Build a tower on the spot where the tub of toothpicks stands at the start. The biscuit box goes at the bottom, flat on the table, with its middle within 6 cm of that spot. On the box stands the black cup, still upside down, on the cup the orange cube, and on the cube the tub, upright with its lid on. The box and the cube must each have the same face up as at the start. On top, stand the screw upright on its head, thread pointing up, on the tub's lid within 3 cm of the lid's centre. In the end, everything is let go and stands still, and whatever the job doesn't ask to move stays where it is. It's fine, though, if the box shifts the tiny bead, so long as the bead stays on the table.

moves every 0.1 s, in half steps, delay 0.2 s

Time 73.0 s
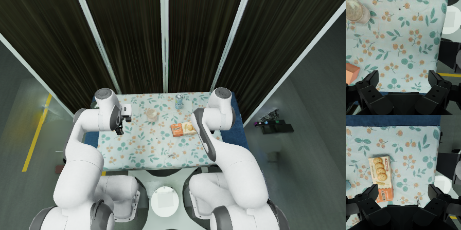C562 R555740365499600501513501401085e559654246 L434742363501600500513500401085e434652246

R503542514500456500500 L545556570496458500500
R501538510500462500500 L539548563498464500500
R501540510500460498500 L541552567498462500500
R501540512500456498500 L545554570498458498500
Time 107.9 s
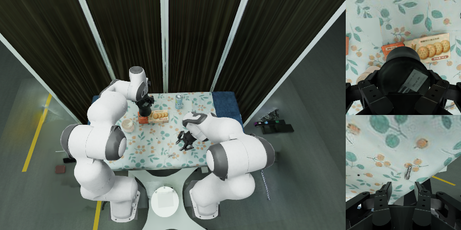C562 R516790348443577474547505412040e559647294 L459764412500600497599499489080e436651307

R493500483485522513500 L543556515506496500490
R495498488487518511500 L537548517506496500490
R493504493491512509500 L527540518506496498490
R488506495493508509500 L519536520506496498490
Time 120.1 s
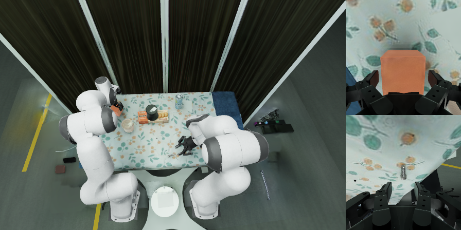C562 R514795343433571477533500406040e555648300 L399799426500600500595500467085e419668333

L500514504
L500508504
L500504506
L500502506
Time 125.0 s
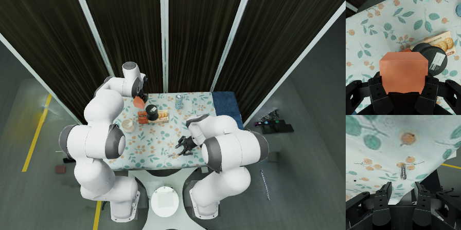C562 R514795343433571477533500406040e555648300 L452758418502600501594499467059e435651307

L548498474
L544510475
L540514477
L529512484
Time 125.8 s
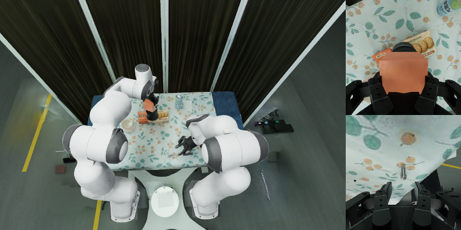C562 R514795343433571477533500406040e555648300 L468758413502600500594498467059e438651305

L502522502
L504520502
L504520502
L502514502
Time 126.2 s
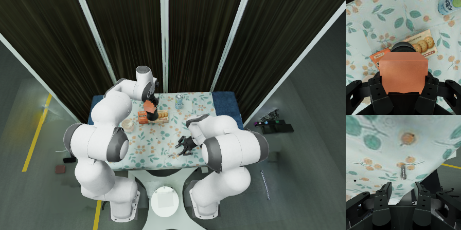C562 R514795343433571477533500406040e555648300 L468761412502600499595498468059e438651307

L500508504
L498502504
L498500504
L498500504
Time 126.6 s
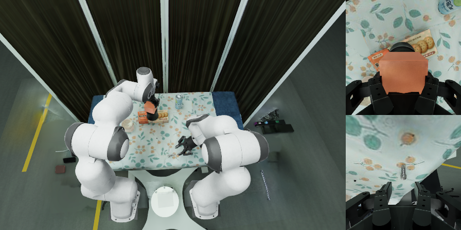C562 R514795343433571477533500406040e555648300 L469763412502600499595497468059e439652308

L498500504
hold
hold
L496500500
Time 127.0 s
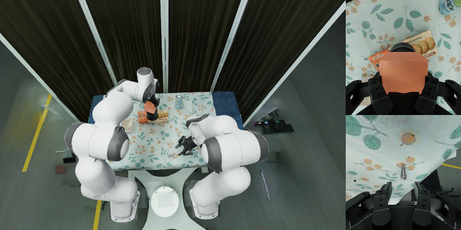C562 R514795343433571477533500406040e555648300 L469763413501600500595499468059e439652308

L494500500
L494500500
hold
hold
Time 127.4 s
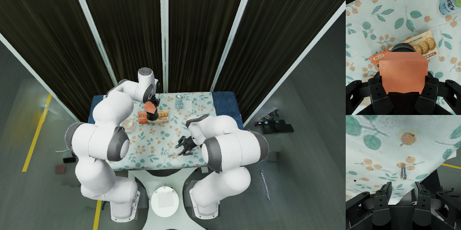C562 R514795343433571477533500406040e555648300 L469763413500600500595500467059e439652308

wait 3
L502504500
L502510500
L500510500
L500514502
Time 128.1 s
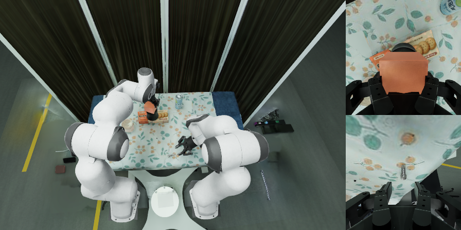C562 R514795343433571477533500406040e555648300 L469764413500600500595500468059e438652308

L502514502
L502514504
L502514504
L502512504
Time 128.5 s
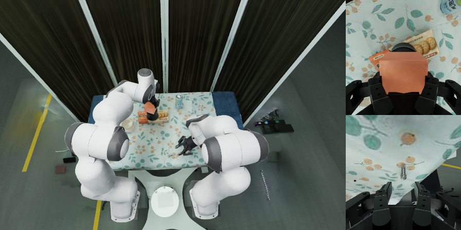C562 R514795343433571477533500406040e555648300 L469765412500600500595500467059e438652308

L502508504
L502506504
L502504504
L502504504498500500526
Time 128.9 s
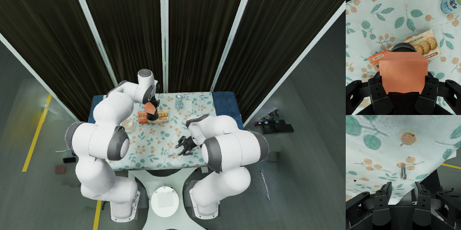C562 R514795343433571477533500406040e555648300 L469766412500600500595500467059e439652309

L502504504498500500526
L502502504498500500526
L502500504500500500519
L502498504500500500511
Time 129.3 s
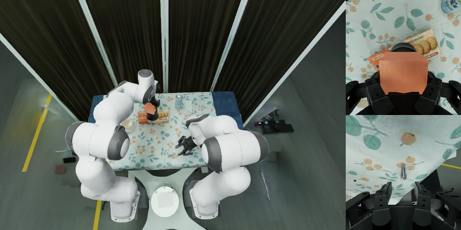C562 R514795343433571477533500406040e555648300 L469767412500600500595500467070e439652309

L500498504
hold
hold
hold
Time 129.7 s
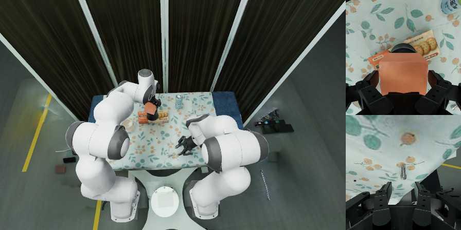C562 R514795343433571477533500406040e555648300 L469766413500600500595500467085e439652309

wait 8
L500486498
L500474498
L500462496
L500452494
L501438492
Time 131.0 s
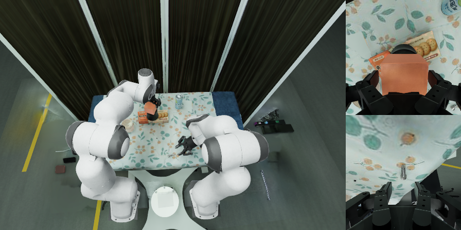C562 R514795343433571477533500406040e555648300 L469765414500600500595500467085e439652309

L501426490
L484414477
L467406463
L444436447
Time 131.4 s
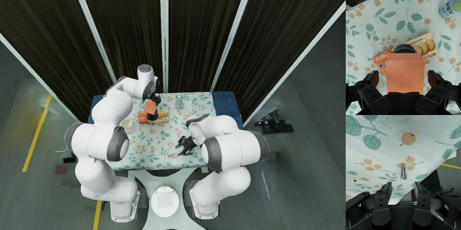C562 R514795343433571477533500406040e555648300 L469760414500600500595500468085e438652308

L431468436
L423500428
L424526420496502496500
L430540420498502494500
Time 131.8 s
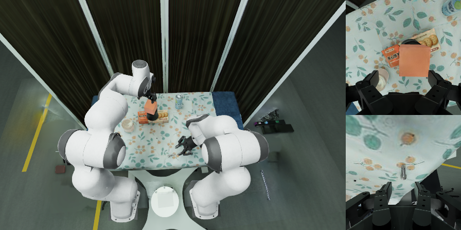C562 R514795343433571477533500406040e555648300 L461749411498600501595502469085e437649299

L436544427503504492500
L437546431505504492500
L437546433505504492500
L439546435505502492500
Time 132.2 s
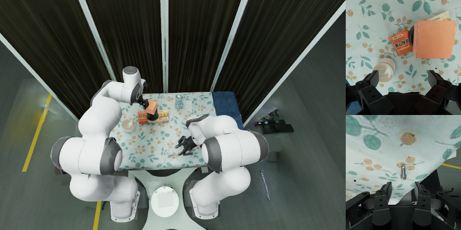C562 R514795343433571477533500406040e555648300 L449754402497600498595502469085e435647293

L441548435507502493500
L441550437507502493500
L443550437506504494500
L443554439506504494500
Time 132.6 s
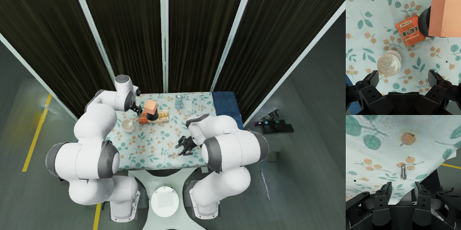C562 R514795343433571477533500406040e555648300 L439762395497600497595501469085e433647290

L444556441506504494500
L444558443506504494500
L454560450506504496500
L463558459506502496500
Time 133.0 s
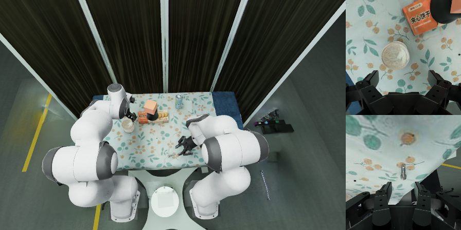C562 R514795343433571477533500406040e555648300 L429771388498600497595501469085e432646288

L474554470506502496500
L482550478504504496500
L485542485504504498500
L489538489
